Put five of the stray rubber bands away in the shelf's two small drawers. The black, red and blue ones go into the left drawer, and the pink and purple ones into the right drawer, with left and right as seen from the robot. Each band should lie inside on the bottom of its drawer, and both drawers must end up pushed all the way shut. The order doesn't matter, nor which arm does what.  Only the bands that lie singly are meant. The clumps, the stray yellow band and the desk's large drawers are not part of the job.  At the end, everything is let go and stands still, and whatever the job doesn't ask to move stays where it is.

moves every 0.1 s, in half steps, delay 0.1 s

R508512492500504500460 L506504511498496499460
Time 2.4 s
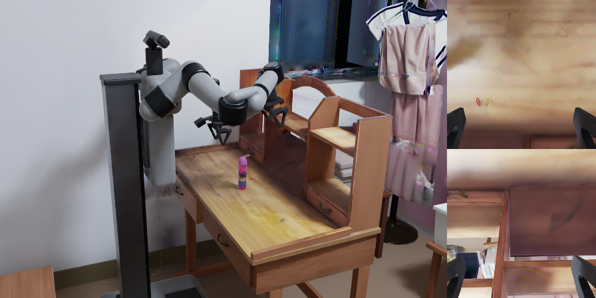C519 R550624671526596513462498592089e509587584 L497665736502600499464502593089e420597772

R514524486501508503460 L509510521497490501460
R533558468505526509460 L526520552494468498460
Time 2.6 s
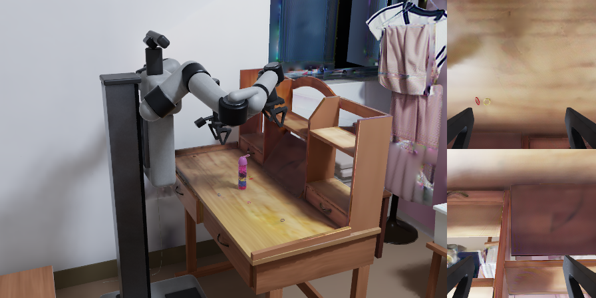C519 R551625670527596512462499593065e509588584 L497666737503600499463502593065e420597772

R549584453510544513466e476494475 L540528571489448495467
R561610436515566517482e471492471 L543536589486426492483
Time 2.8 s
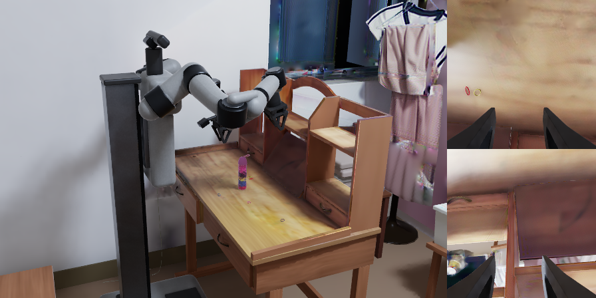C519 R555631667525596512473495596032e507589582 L501667743505600497451505587033e420597772

R563610431517578518495 L541538590483414489495e485484500
R566612430522588515500 L538538587485410485500e487484499
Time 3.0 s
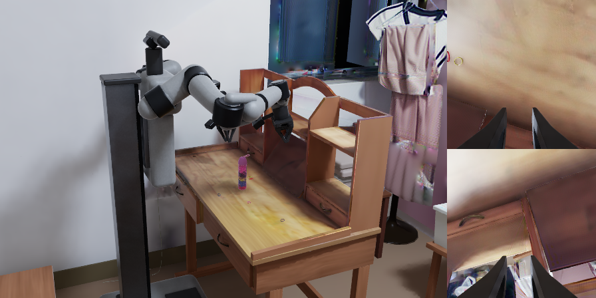C519 R564644659522597512507486599020e504589579 L509671754513599493424515563021e418597772

R562614434525592512500 L539536585489410485500
R562614433526590506500 L537538582492410484500
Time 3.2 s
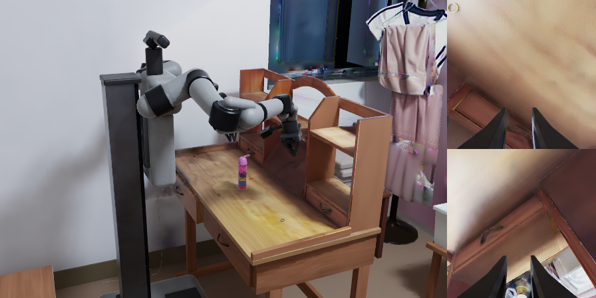C519 R569652655522597513532480593020e503591578 L513673762520598494412521542021e418596772

R562614434527590502500 L537540584492410482500
R554616442526578500500 L541544579494418482500
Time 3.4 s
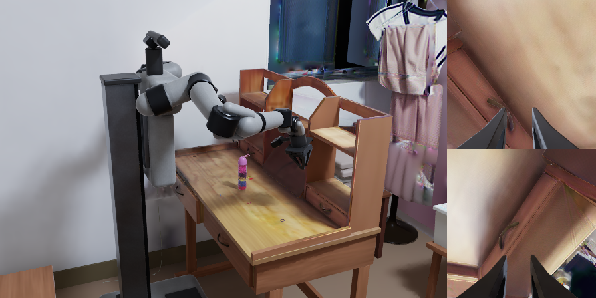C519 R577662647526596514561472575020e501596577 L517676772528596500405528511021e417599772

R551612454523566497500 L543548578498426484500
R543594470516546498500 L543544559498450488500
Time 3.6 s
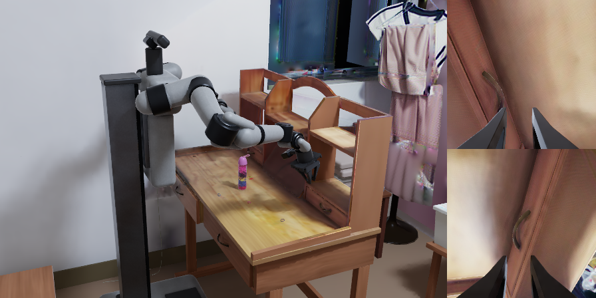C519 R583674641530594514578467553020e501603578 L521680781532594508407533483021e419606771

R535578482510528497500 L535542540499470493500
R524548499506512496500 L522532520499486497500
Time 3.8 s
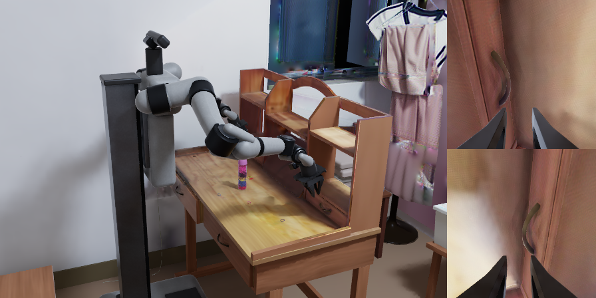C519 R587684637532594514585465539020e501611580 L525685787534593513413537468021e422613769

R515528506503504497500 L515522506
R507512505 L505514498
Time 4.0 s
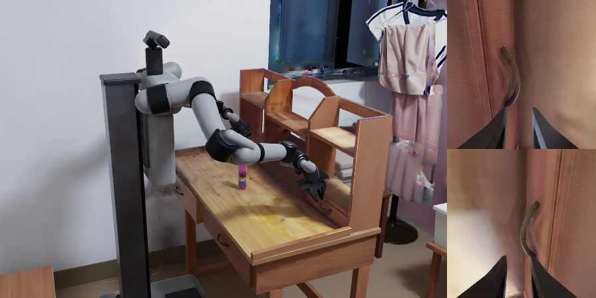C519 R589688637533593513586464535020e501615582 L527687789535593514415538464021e424617768

R505502504 L499508497
R503498503 L498504495
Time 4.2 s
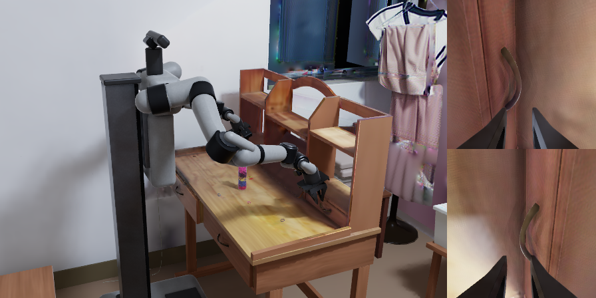C519 R589689637533593514587464535020e501616583 L528688789535593514415538464021e425618767

L497504497
hold
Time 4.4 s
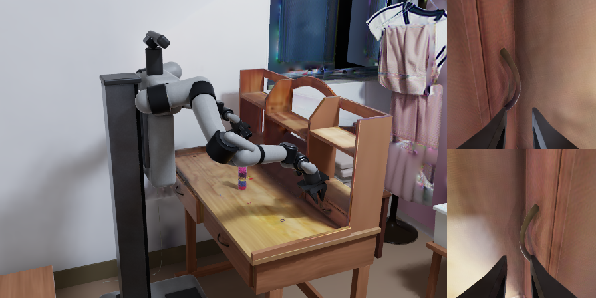C519 R589689637533593514587464535020e501616583 L528689789535593514415538464021e425618767

hold
hold
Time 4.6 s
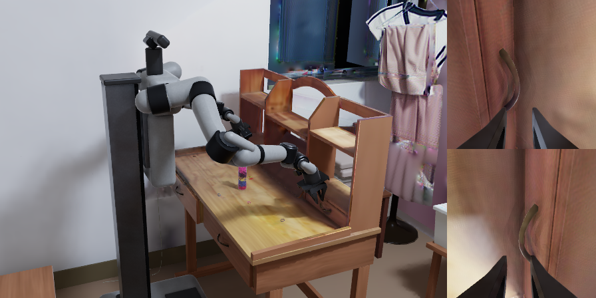C519 R590689637534593514586464535020e501616583 L528689789535593514415538464021e425618767

hold
hold
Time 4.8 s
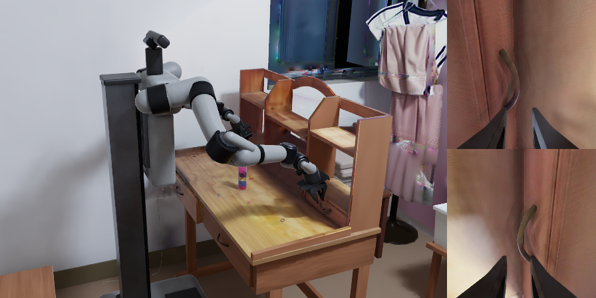C519 R590689637534593514586463535020e501616583 L528689789535593514415538464021e425618767

R503508499 L503508499
R505516498 L507514499
R507528499 L510526497
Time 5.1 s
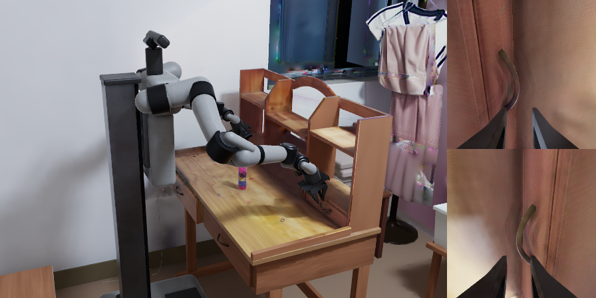C519 R590689637534593514586463535020e501617583 L528690789535593514414537464021e425619767

R509534504 L514530502
R508534508 L514528503
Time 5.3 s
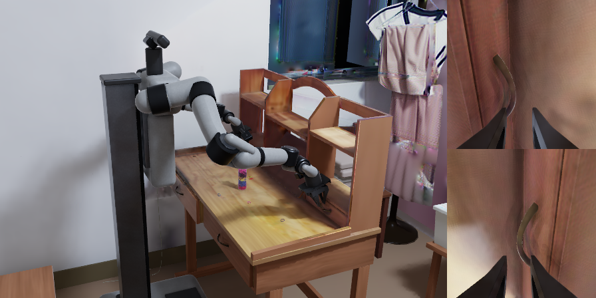C519 R591692636535593514586463535020e501618585 L528693789534593514414537464021e426621766

R507528509 L514524503
R510514508 L514516503
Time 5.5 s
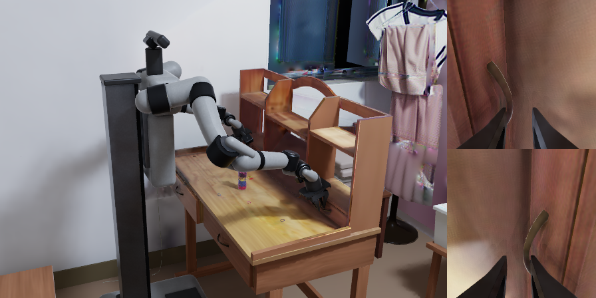C519 R592696637534593514586463535020e501621586 L529696789534593514414537464021e428623765

R503516503 L510514502
R501508503500500500486 L504508500501500498486
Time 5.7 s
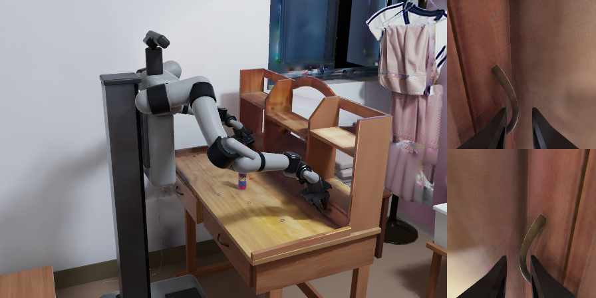C519 R593698637534593514586463535020e502622588 L531697790534593514414537464021e429624764

R499502502500500500486 L500502500501500498486
R492504499500500500494 L493502497500500500494
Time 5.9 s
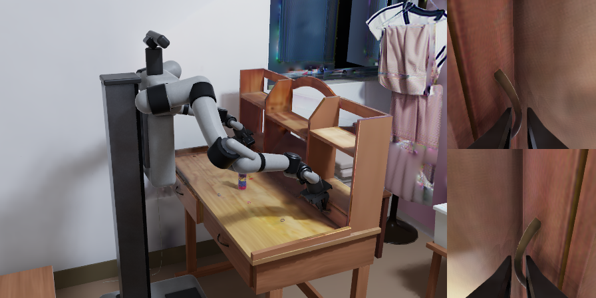C519 R593698638535593514586462535011e502622588 L531697790535593515414538465010e430624764

R488502497 L489504495
R470504490 L472504489
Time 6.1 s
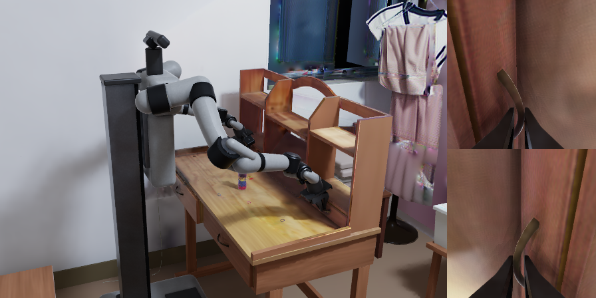C519 R593698638535592514585462536009e502622588 L531697789535592515414538465008e429624764

R455504484 L456504480
R440504478 L441504476
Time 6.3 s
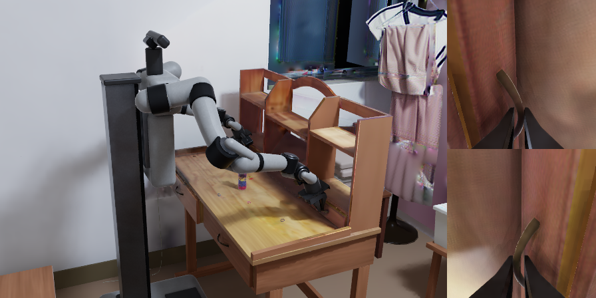C519 R590698636536592514585461536009e500621585 L528697788535592515414538466008e426623765

R433504473 L435504473
R434506475 L438506472
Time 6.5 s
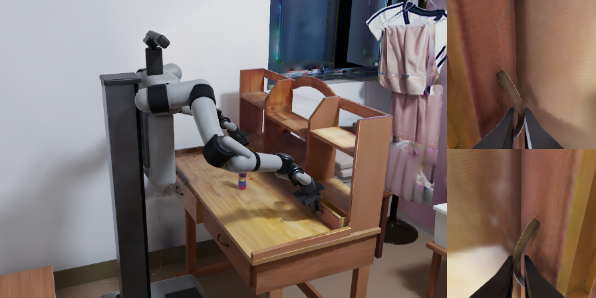C519 R585698634536592514585461536009e498618581 L523697786535592515414539466008e422621766

R441506476 L441506476
R454506481 L455504484
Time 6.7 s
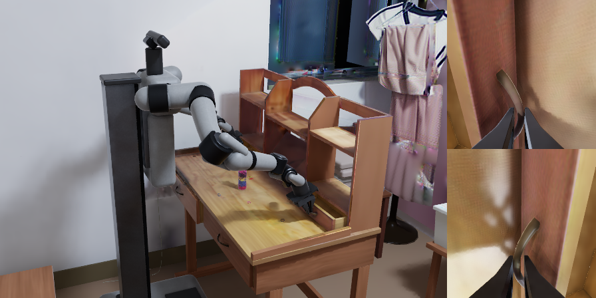C519 R579698632536592514585461536009e496614577 L517697784536592515414539466008e417617767

R462506487 L467504486
R478504491498502504507 L479504493497498501509
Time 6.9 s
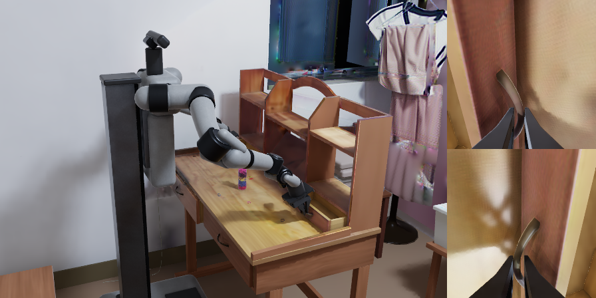C519 R575698630536592515585461536009e495611575 L513697782536592515414539466008e415614768

R489502495500502504507 L489504495497498501509
R491494496501500503506 L493496497499498502507
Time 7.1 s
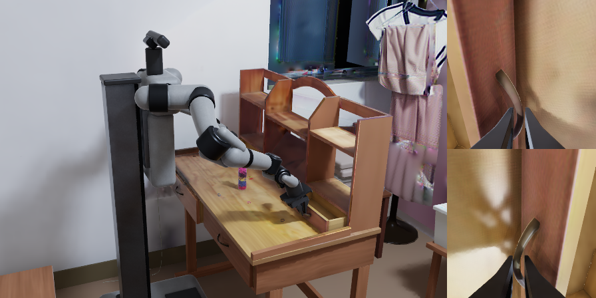C519 R574698630536592515585461536012e494610575 L512697782535592514414538466012e414613768

R490488494 L493484497
R484468491 L487464495
